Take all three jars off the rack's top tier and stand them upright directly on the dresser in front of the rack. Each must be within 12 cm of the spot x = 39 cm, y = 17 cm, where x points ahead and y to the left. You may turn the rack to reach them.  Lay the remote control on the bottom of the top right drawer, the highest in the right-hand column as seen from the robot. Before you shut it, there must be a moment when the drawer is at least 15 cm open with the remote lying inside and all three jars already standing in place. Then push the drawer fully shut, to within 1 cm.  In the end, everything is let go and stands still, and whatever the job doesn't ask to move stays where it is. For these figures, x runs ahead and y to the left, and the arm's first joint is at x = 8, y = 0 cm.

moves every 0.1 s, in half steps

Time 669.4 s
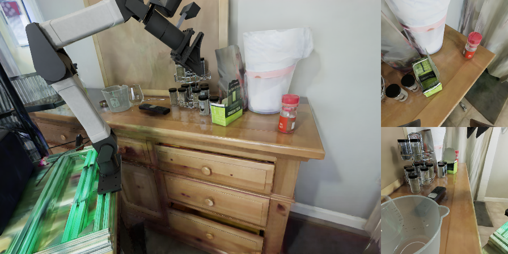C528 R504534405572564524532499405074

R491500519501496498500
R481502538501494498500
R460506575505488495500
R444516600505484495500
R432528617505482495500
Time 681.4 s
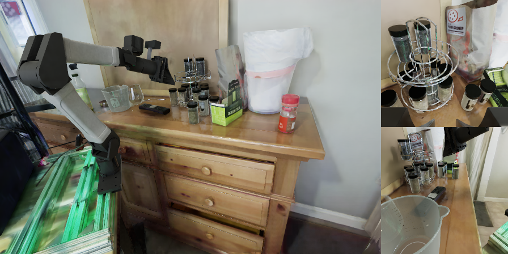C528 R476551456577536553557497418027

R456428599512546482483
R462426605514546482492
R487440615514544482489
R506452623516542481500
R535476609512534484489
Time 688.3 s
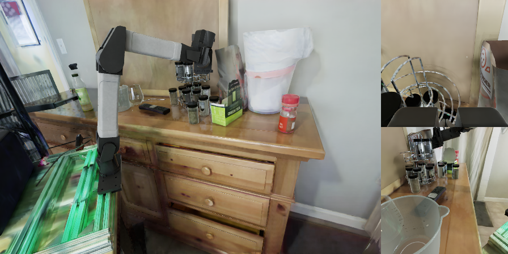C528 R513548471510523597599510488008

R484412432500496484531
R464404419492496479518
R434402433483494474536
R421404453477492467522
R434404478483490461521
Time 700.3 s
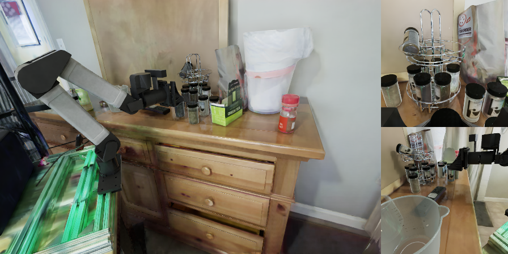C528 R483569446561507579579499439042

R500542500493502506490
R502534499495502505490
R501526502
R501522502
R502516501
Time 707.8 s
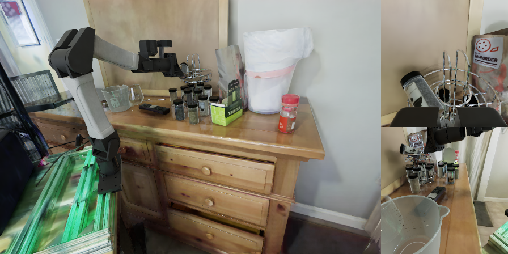C528 R489549476568517571572501430000

R523508471496470501500
R523508477496468499500
R524508481496468499500
R527508486496468499500
R530508490496468499500
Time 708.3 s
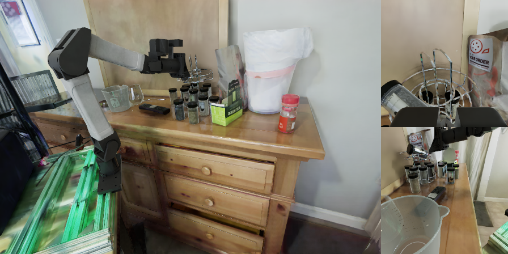C528 R497549470558518580581502441000

R534506497496466499500
R538504502498466499500
R543504507498466499500
R546506509498466499500
R547506512496464499500
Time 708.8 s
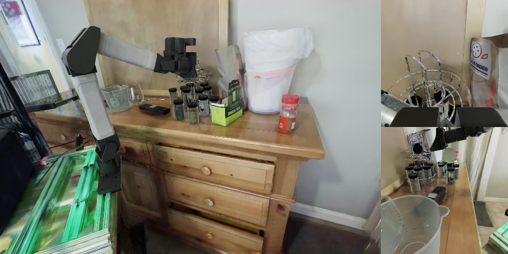C528 R505549469542518589590502457000

R546506517498460499500
R542506524497458497500
R541508528499454496500
R538508533499450496500
R534508534499448498500
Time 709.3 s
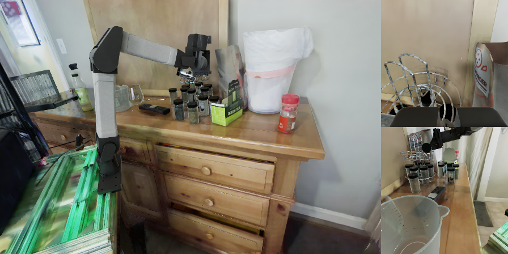C528 R515549473518519596598503481000

R528508534501448498500
R524508535503450495500
R518508528503458495500
R512508524504466493500
R508504516504478493500
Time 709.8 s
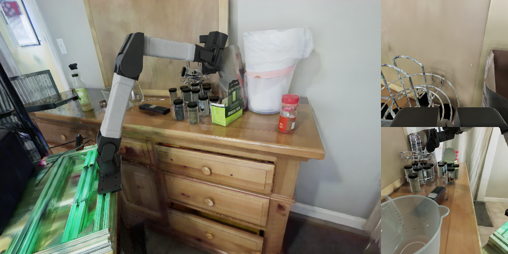C528 R518549477493519598600504506000

R507500512503486495500
R507496511501492498500
R507492511503494497500
R507484511503496495500
R506478509503496495500
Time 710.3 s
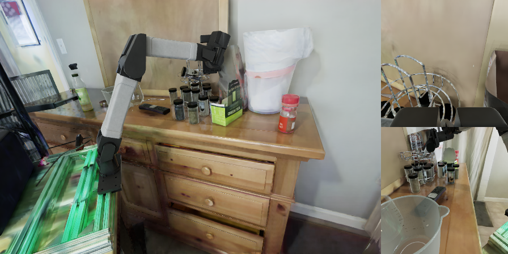C528 R518549477490520597599505509000

R508460508505496495500
R509440510506496492500
R512424484508496490514
R516408459509496485507
R508402430508506483510
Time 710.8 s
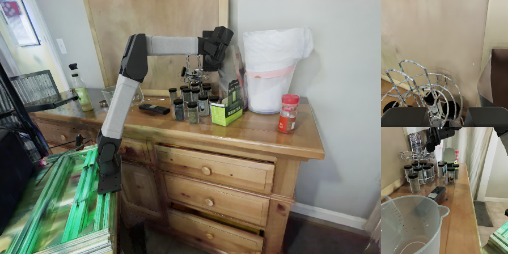C528 R518546473489523597599513509008

R502398413508514477500
R457402416499536480518
R419398428492556479509
R401402446487574481516
R400412460484586486508
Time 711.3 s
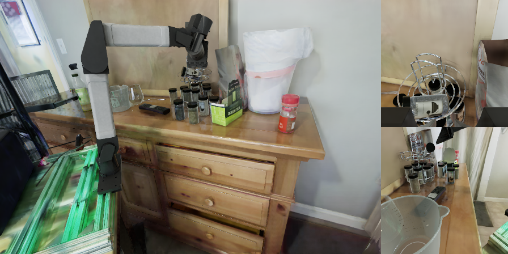C528 R504538458516532593598508481031

R415434477485596490514
R435456482486604493508
R453472494489612499513
R465476501493618498506
R475474515500622494511
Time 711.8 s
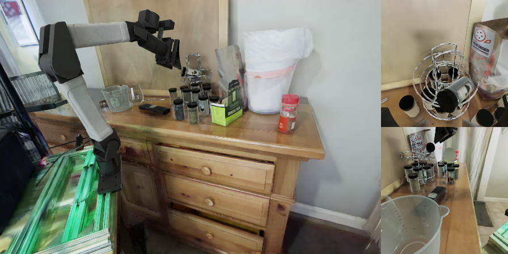C528 R481539462558548566576499435051

R484462527508624490506
R494450539516618483510
R495442543523612479505
R502432537533588477506
R508426539543566476500
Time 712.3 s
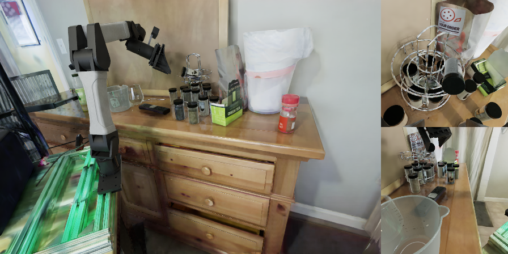C528 R473543468585551514527482405063

R512430528544542480500
R511436524541524485500
R506448521532512489500
R501458518523504494500
R499460519519502495500
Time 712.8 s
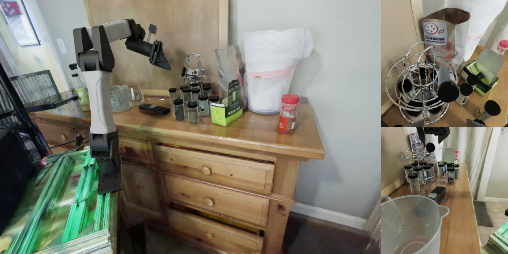C528 R475539469590543507512492401064

R499464519517500495500
R498470515515500496500
R500482508510500497500
R500488506506500498500
R501490504
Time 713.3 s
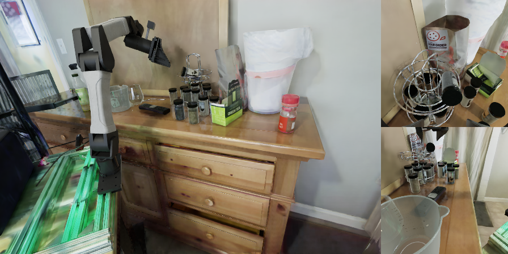C528 R475535471591541510512498401064

R501494502
hold
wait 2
R514508496497496490500
R527516491497494480500
R545534465483490467500
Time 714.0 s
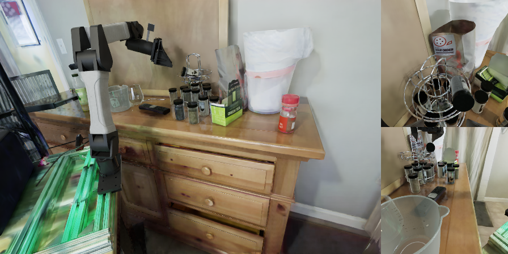C528 R477537477593533516514508401064

R555532444474490455500
R558528431465494462500
R553532428451498472500
R546532448457498485500
R540528464467498492500
